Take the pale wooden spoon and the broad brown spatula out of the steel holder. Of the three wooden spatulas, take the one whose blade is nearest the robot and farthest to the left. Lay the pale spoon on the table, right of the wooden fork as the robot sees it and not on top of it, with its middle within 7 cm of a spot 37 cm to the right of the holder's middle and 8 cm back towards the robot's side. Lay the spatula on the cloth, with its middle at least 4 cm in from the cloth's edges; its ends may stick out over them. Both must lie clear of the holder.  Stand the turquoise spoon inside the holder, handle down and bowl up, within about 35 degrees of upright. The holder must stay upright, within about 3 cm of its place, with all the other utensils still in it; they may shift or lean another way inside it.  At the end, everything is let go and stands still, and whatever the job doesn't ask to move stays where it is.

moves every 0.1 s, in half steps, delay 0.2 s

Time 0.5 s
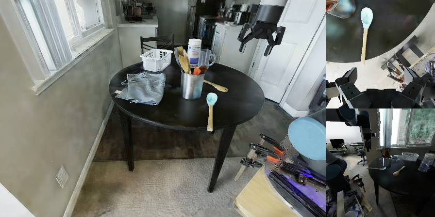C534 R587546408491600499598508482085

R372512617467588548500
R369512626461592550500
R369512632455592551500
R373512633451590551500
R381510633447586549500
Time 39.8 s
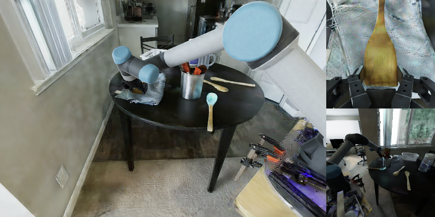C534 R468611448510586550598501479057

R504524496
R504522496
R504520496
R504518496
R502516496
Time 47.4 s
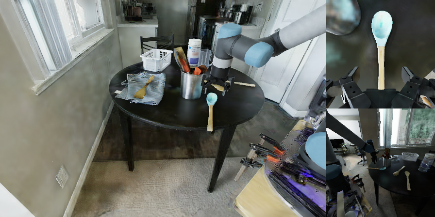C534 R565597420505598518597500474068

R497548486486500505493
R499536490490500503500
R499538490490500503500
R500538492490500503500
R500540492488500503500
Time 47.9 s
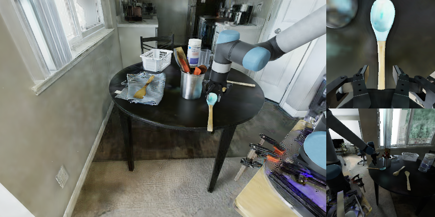C534 R565603418503599512597500474045

R500542492488500503500
R500540492488500503500
R500538492490500503500
R500534494490500503500
R500532496492500502500
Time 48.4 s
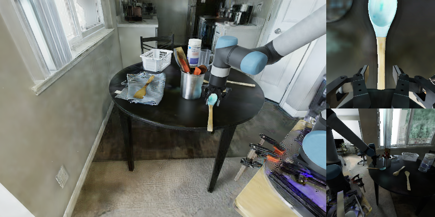C534 R565610416502600506597500474045

R500528498494500502500
R500526498494500502500
R500524498
R500522498
R500520500496500502500
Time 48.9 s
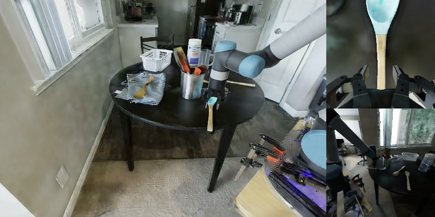C534 R565614416500600502597500474045

R500518500
R500516500
R500514500496500500500
R500512500
R502510500
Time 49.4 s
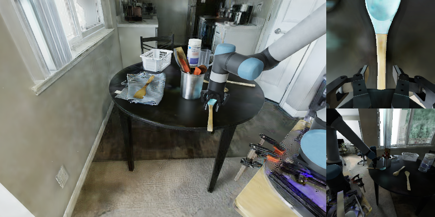C534 R565616416500600501597501474045

R500508500
R500508502
R500508502
R500508502
R500508502
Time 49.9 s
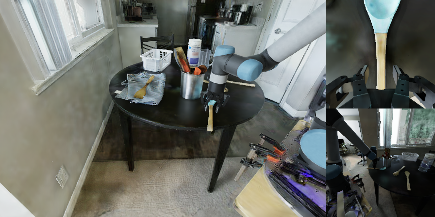C534 R565618416500600500597500474045

R500508500
R500508500
R500508500
R500508500
R500508500
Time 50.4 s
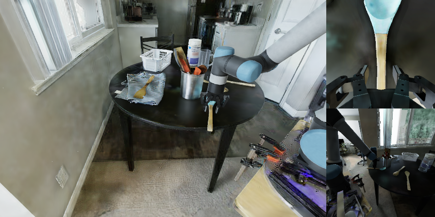C534 R565619416500600500597500474045

R500508500
R500506500
R500504500
hold
hold
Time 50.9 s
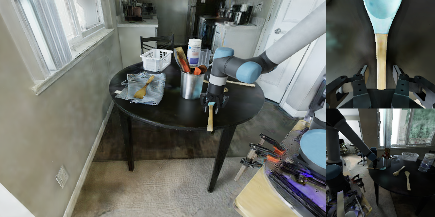C534 R565620416500600500597500474045

hold
R500500500500500500460
R500500500500500500460
R500500500500500500460
hold
R500500500500500500463
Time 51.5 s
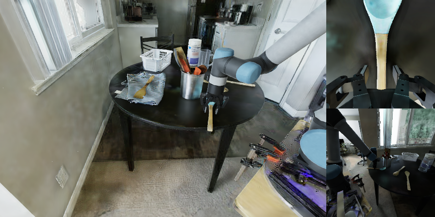C534 R565620416500600500597500474037

R500500500500500500479
R500496498500500500483
R500496498500500500483
R500496498500500500483
hold
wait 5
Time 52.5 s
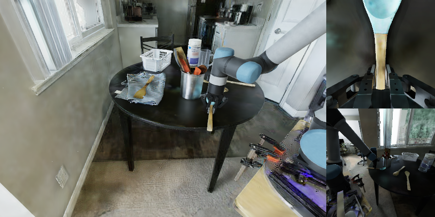C534 R565620416500600500597500474017

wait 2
R500484500500510500490
R500466500500520500490
R500464500500536500490
R498468502500548500490
R498478504500558500490
R498486504500562500490
R498492504502566500490
R498496504502566502490
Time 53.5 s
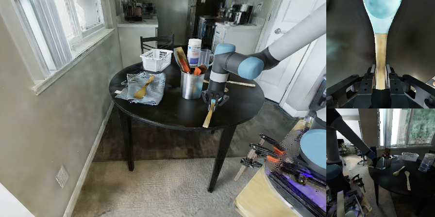C534 R565616415500600499589500454017

R498500504502568502490
R498504504502566500490
R500506502500552500490
R500508502500536500490
R500510502500522500490
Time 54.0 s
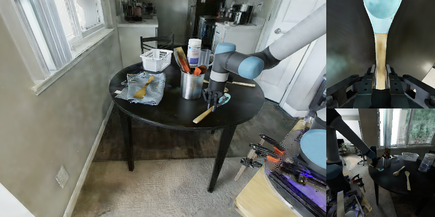C534 R565615416500600500566500425017

R500512502500512500490
R500514502500508500490
R500514500
R502514500
R502512500
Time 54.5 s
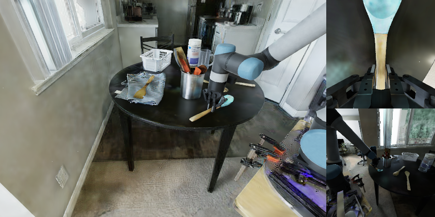C534 R564616416499600500560501420017

R502512500
R500512500500502500490
R500512500
R500512500500504500490
R500512500
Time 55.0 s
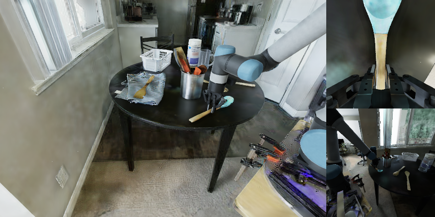C534 R565618416499600501559501420017

R502512500
R502512500
R502510500
R500508500
R500506500
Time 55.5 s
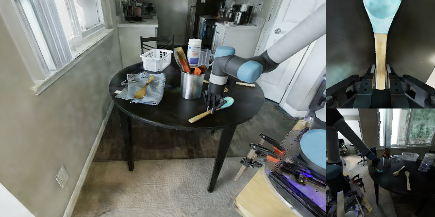C534 R565619416499600501558501419017

R500506500
R500504500
hold
hold
hold
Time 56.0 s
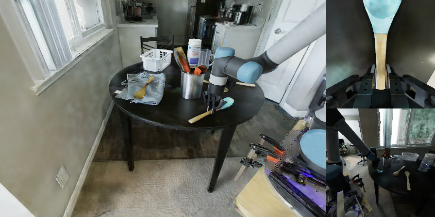C534 R565620416499600501558501419017

hold
hold
R500498500500502500540
R500496500500502500540
R504456504498502502540
R508418508498500502540
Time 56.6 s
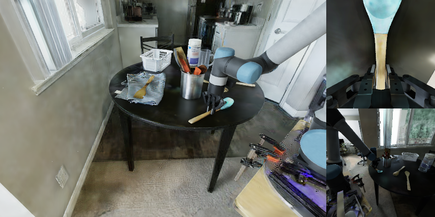C534 R565620416500600500558501419017

R519420515496500506540
R527434520494500508540
R533456524493500510526
R536474528491500513519
R538484530491500515518
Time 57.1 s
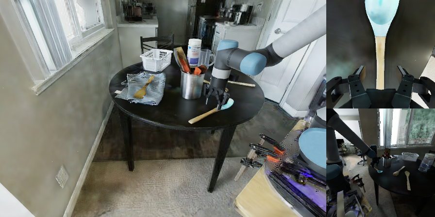C534 R567611417497600498558500418058

R540488532491500515509
R540490532491500515500
R531494524495500510500
R533496522495500510500
R533498522493500510500
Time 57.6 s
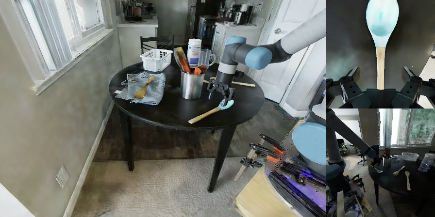C534 R572609421490599493558500418076

R537498524493500512500
R540500526491500513500
R540500528491500513500
R542500528491500515500
R542500528491500515500
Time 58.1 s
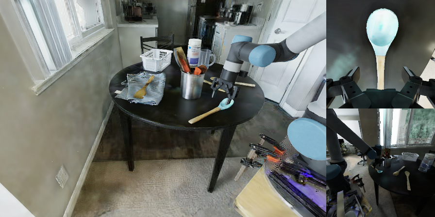C534 R577609424485598489558500418076

R533500524493500512500
R533500524493500512500
R534502526493500512500
R536504528491500515500
R538506530489500515500
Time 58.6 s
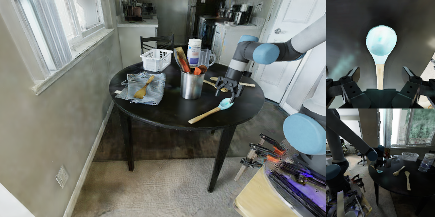C534 R583609428477596484558500418076

R540506530489500515500
R538506528489500515500
R536504526491500515500
R525510519491500515500
R517516513491500515500
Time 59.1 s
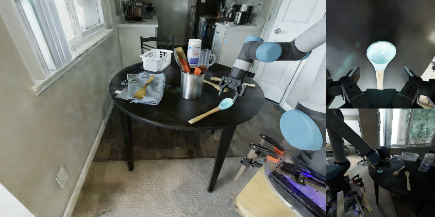C534 R588610432471593479558500418076

R511522509491500515500
R506524506491500515500
R504524506491500515500
R502522504491500515500
R502520504493500512500
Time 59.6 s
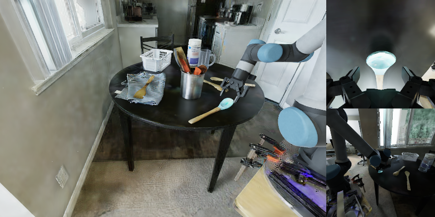C534 R590613433464590474558500418076

R502518504493500510500
R502516504495500510500
R500514504494500508500
R500514502496500506500
R500512502
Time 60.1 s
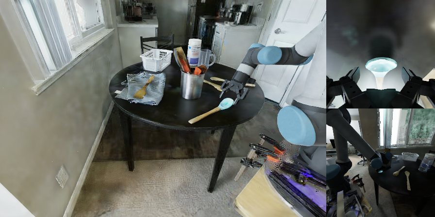C534 R590616433459587471558500418076

R500512502
R500510502
R500510502
R500510502
R500510500
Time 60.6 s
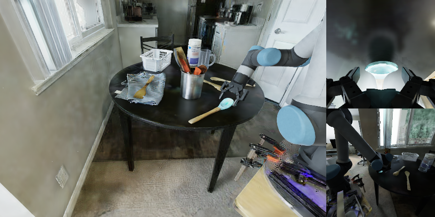C534 R590617433458586470558500418076

R500510500
R500510500
R500510500498500502500
R500510498
R500510498
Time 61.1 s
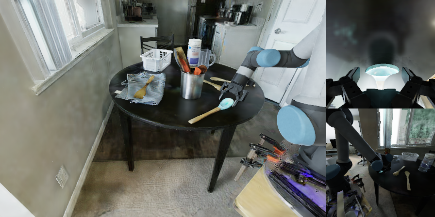C534 R590619433458586470558500418076

R500510498
R500508500
R500506500
R502504500
hold
